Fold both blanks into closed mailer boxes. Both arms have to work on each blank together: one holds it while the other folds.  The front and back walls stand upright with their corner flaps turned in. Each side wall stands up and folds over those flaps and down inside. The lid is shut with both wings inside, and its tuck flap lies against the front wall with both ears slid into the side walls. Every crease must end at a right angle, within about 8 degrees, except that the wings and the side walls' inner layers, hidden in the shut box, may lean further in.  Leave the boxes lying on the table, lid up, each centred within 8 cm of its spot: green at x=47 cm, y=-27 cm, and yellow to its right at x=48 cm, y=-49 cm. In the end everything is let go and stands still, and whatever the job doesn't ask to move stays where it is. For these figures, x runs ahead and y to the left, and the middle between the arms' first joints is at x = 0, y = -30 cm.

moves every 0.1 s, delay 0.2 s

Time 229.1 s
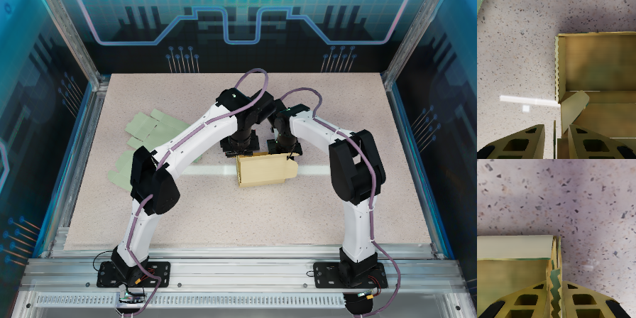C561 R536732378499600506600501510006 L500702367499599514599499511017

L498500500500497501495
L496500500500495500495
L496500500500495501492
L497500500500496501493
L499499500501496500495
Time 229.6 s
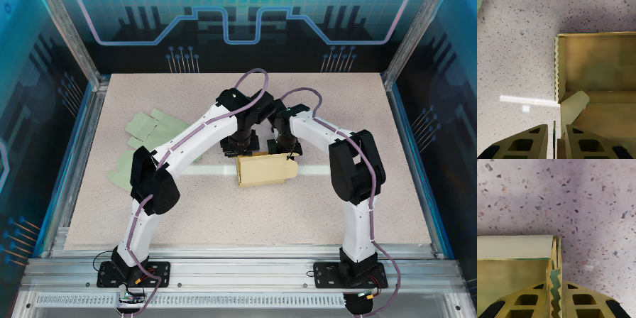C561 R536732378499600506600501510006 L500702367499599514599499511011

L499499500501497500500
L498499500500497500500
L498499501500497501500
hold
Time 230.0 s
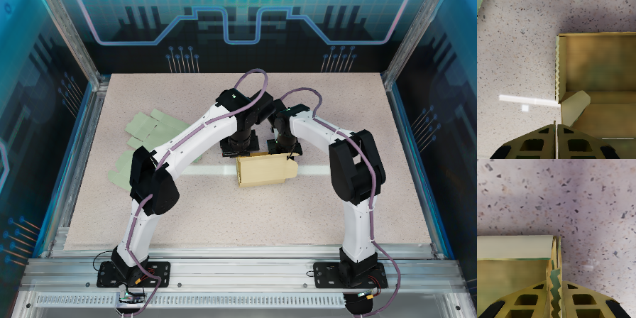C561 R536732378499600506600501510006 L500702366499599514599499512002

hold
L498499500500499501516
L498499500500499501516
L499499500500500501510
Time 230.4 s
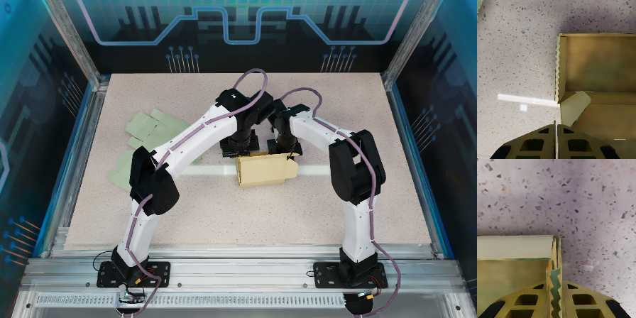C561 R536732378499600506600501510006 L500702366499599514599499514008

hold
hold
hold
L499502501
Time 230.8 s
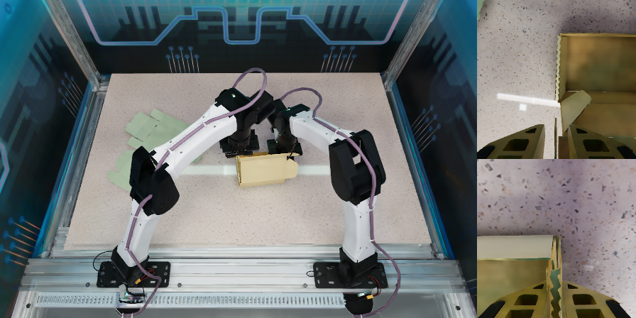C561 R536732378499600506600501510006 L500701366499599514599499515017

L499502501
L500502501
L500502501
L500502501
L500502501
L500502500
L500502500
L500502500
L500502500
L500502500
L500502500
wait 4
L500502500
L499499507500500500508
L498496513500500501508
L498491519502500499500
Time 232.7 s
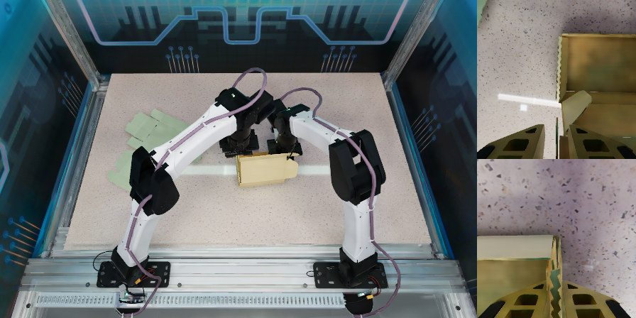C561 R536732378499600506600501510006 L500701366499599515599499514021

L497488520503500497500
L494487517504500497500
L495486516504500496500
L498489511503500497500
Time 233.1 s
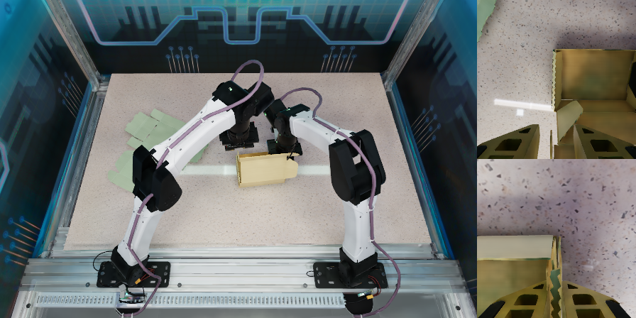C561 R536732378499600506600501510006 L499698372502598518599496514025

L500492507502500498500
L503494506503500498500
L504496507503500498500
L488495507508501496495
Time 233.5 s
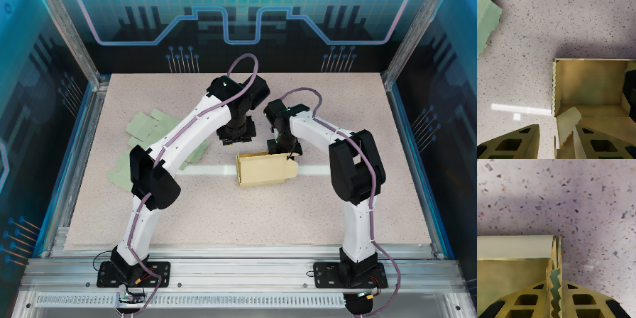C561 R536732378499600506600501510006 L499696375504598521599493514025

L472494508513501494495
L456489508518501492490
L454472516525500488490
L477479501535507489491
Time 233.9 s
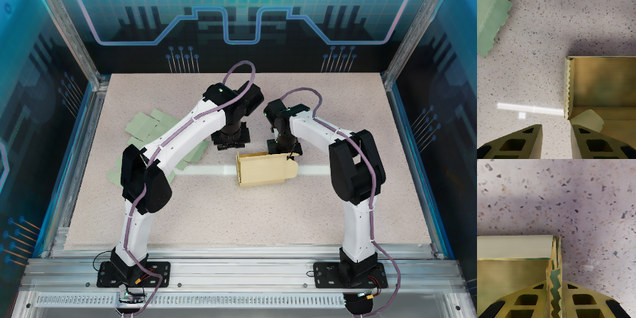C561 R536732378499600506600501510006 L492701372501598520599497513019

L498496480540513493494
L513512462541518497495
L524511461543520496495
L542509479545516491500
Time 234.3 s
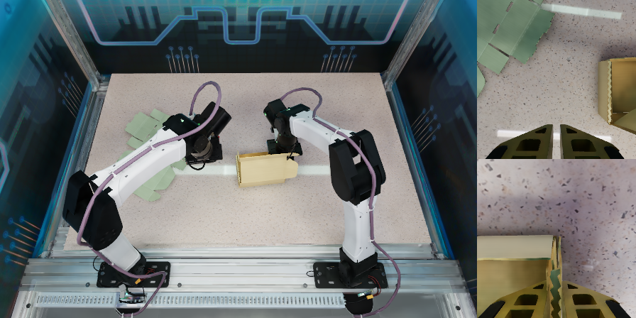C561 R536732378499600506600501510006 L478705360506590544600494500001

L557510490546512488500
L569517494544511487500
L570524491541510487500
L560520504529505488505
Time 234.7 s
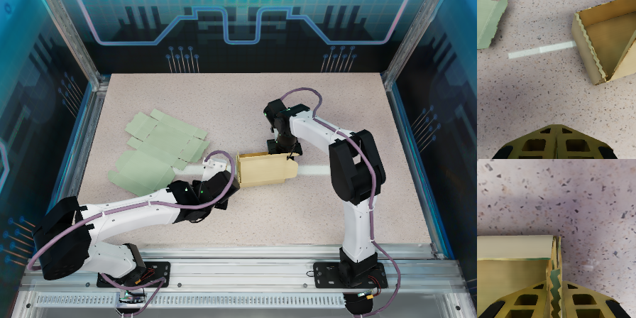C561 R536732378499600506600501510006 L487717347517573567597500476000

L551509519518501487500
L547497531512497485500
L548495534509497486500
L538491525507498488500
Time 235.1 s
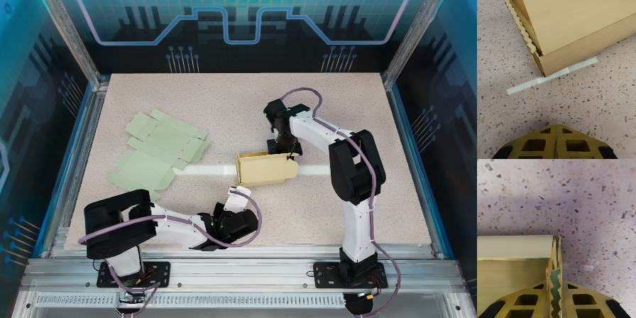C561 R536732378499600506600501510006 L502733346524557578593508465000

L524488516505499490500
L514485509504499491500
L512486508504499492500
L511486508503498492500
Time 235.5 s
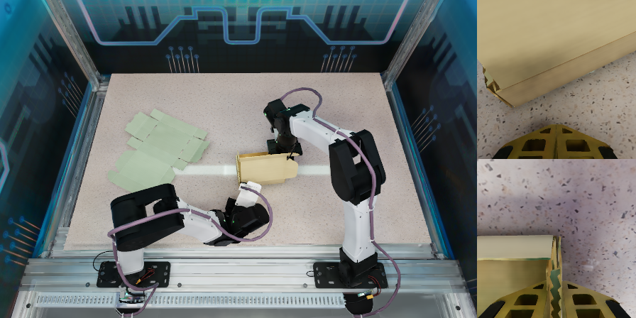C561 R536732378499600506600501510006 L509735350526554580594506466000

L510487508503498493500
L510487508503498493500
L509488507503498493500
L506492505502499495500
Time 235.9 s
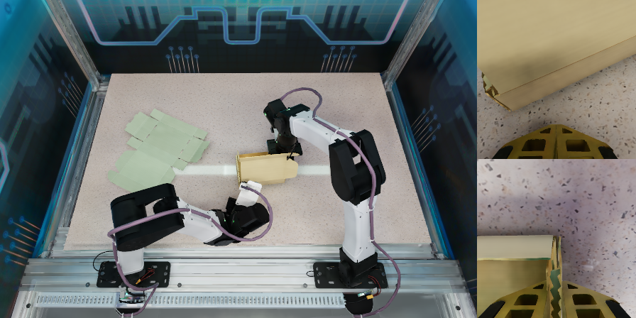C561 R536732378499600506600501510006 L510733351527552581594504466000

L503496502
hold
hold
hold
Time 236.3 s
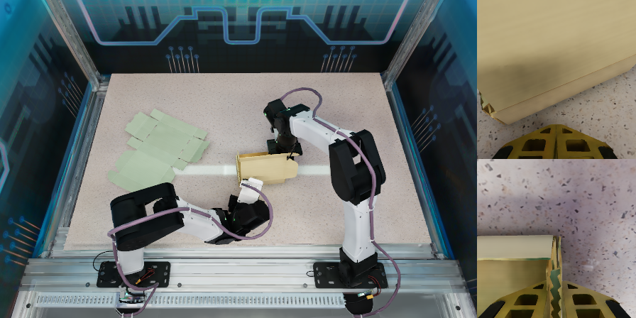C561 R536732378499600506600501510006 L512731352528550582594501467000

hold
L500502509
L500502517
L500503518
L502504511499503501500
L505504503498505501500
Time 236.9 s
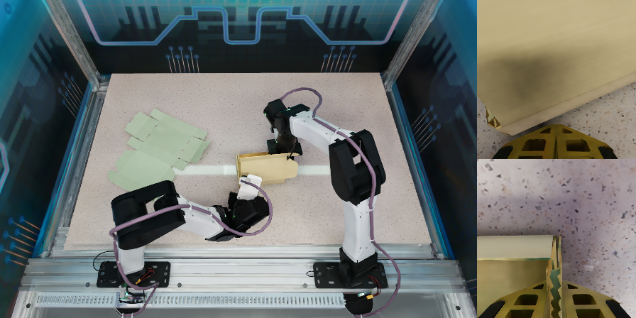C561 R536732378499600506600501510006 L510731357525548584596500471000

L505504502498505501500
L504504503498504501500
L504504504498504500500
L504504504498504500500
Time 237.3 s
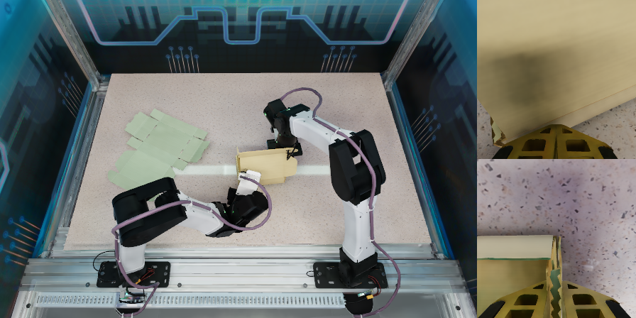C561 R536732378499600506600501510006 L510731358526549584595501470000

L503504503498503500500
L503503502
L502503502
L502503502
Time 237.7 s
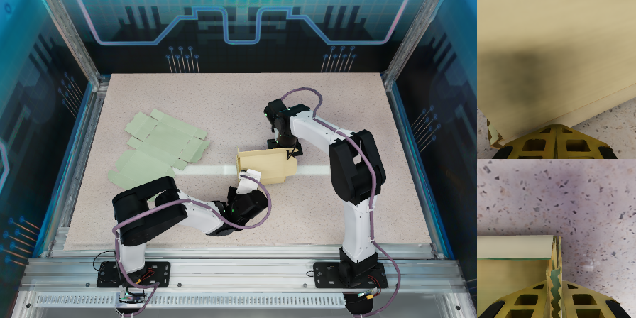C561 R536732378499600506600501509006 L511731359527549583595501469000

L502503502
L502502501
L501501501
hold
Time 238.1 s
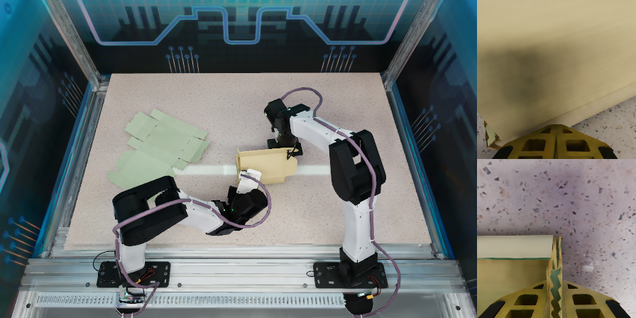C561 R536732379499600507600501509006 L511732359528550582595500468000

hold
hold
hold
L497497491
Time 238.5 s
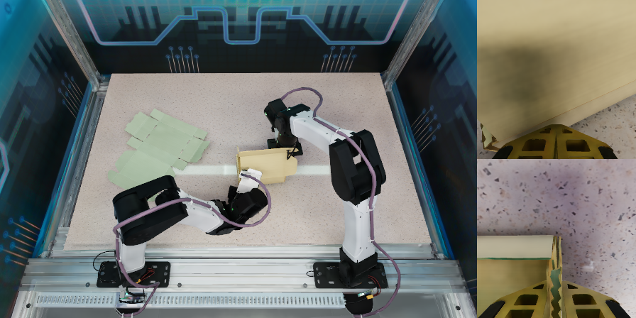C561 R536732379499600507600501509006 L511732359528550582594500467000

L493494481
L478488474
L461481470500499501500
L449478467499500502500
L447478467498500502500
L455490478486497496520
L462501489474494490520
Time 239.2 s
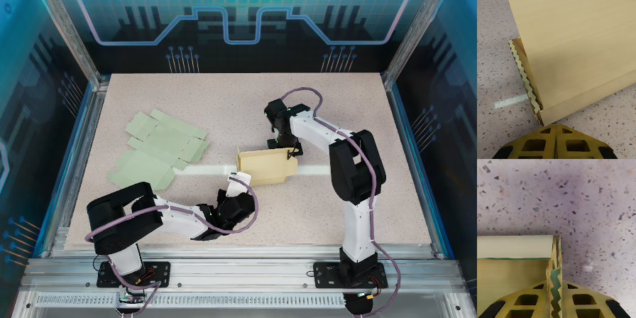C561 R536732378499600506600501510006 L502725353530549582594499466000

L468507498466493485512
L471508500461493482500
L481501497461494478500
L487496494461495476500
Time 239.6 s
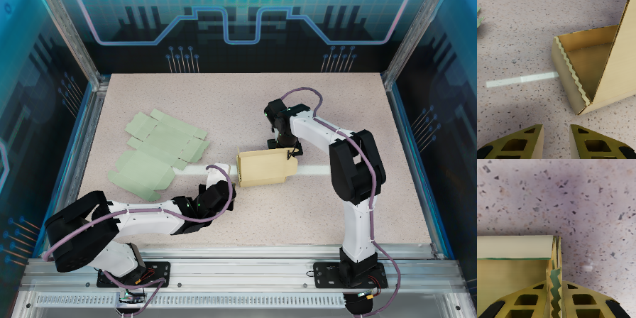C561 R536732378499600506600501510006 L488722357529562573596479480019

L487497491460496476500
L486497489460497477500
L493500494459505486516
L503505500458513495516
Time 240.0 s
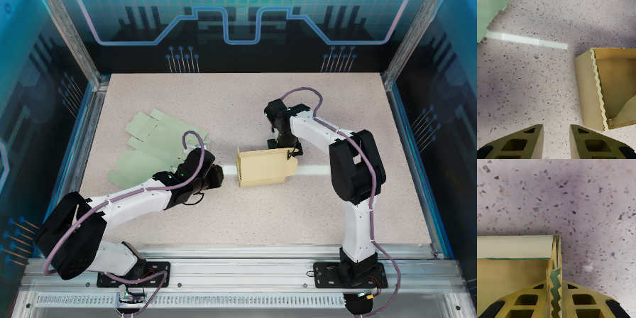C561 R536732378499600506600501510006 L480719364537575555589454503019

L511510504456520500508
L509511500456523503500
L506508497456522504500
L505505497456521504500
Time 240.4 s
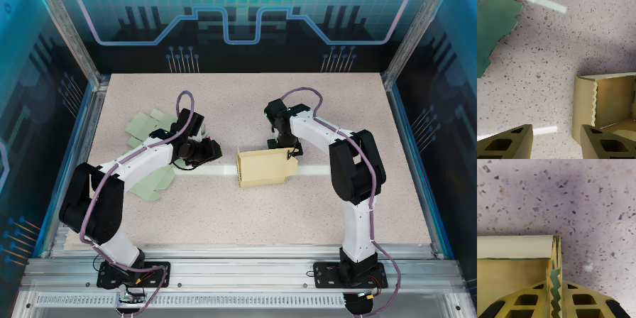C561 R536732378499600506600501510006 L481719379543587525587453512034

L517508481460516507500
L529512464464512509500
L537513449466509512500
L547511450468509512500
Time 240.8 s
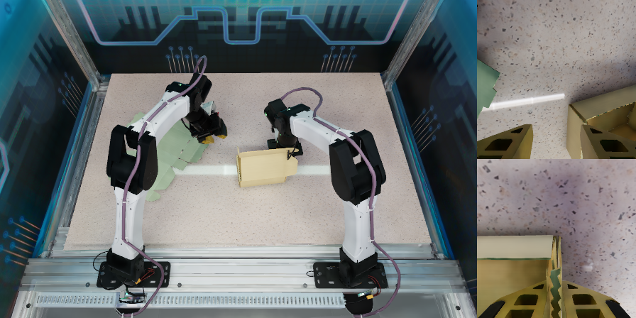C561 R536732378499600506600501510006 L486722393540592498591461512034

L533508457475506509500
L512505461480502507500
L496500459481499507500
L494496468485498505500
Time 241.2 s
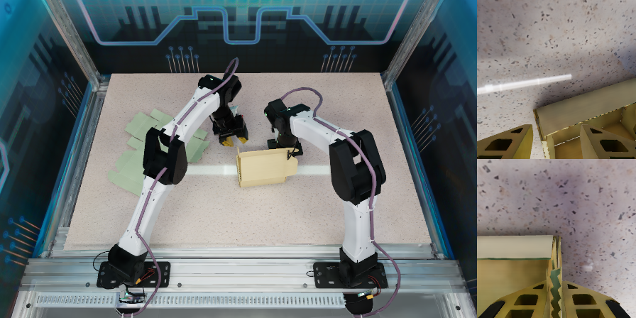C561 R536732378499600506600501510006 L501726389534593483594467506034

L496497472487498504500
L497497474488498503500
L497497474488498503500
L497497474488499503500
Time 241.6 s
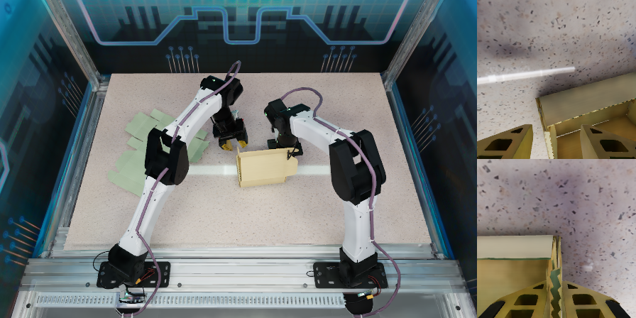C561 R536732378499600506600501510006 L500726387532593481595468507034

L497497475489499503500
L497498478490500503500
L498498483493500502500
L498498489495500501500
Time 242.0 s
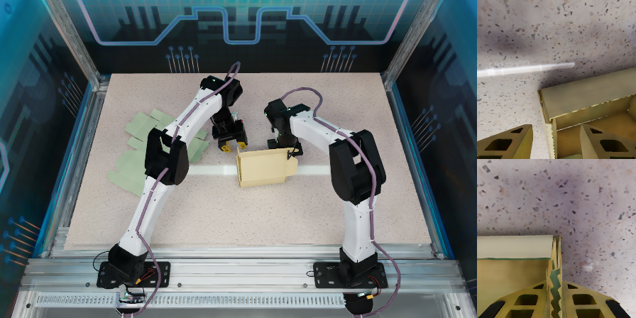C561 R536732378499600506600501510006 L499726384531592475595471511034

L500498494
L501496498
L502497500
L502497502
